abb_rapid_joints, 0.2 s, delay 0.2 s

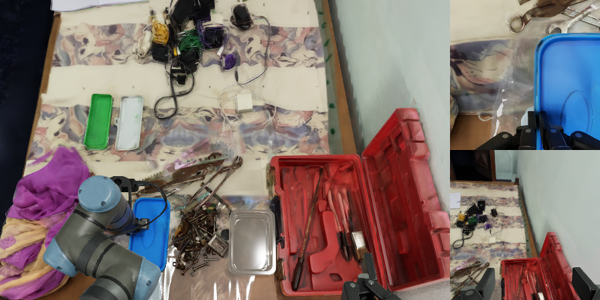R joints 68 -134 79 -90 -82 -13, 256 -225 727, 81 -18 -56, -14 -98 11, 88. L joints 62 -91 123 -121 -90 -28, 435 228 117, 0 0 -100, -1 -100 0, 8. Camera 195 -25 1153, 42 -1 -91, -1 -100 0
T_ROB_R: MoveAbsJ [68.1,-133.8,79.2,-89.5,-81.8,-13.5], vmax, fine, tool0;
T_ROB_R: g_MoveTo 87.6;
T_ROB_L: MoveAbsJ [62.2,-90.6,122.9,-120.7,-89.8,-27.6], vmax, fine, tool0;
T_ROB_L: g_MoveTo 8.4;

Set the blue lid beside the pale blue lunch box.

T_ROB_L: MoveAbsJ [72.3,-105.1,135.5,-119.8,-92.1,-17.8], vmax, fine, tool0;
T_ROB_L: g_MoveTo 0.0;
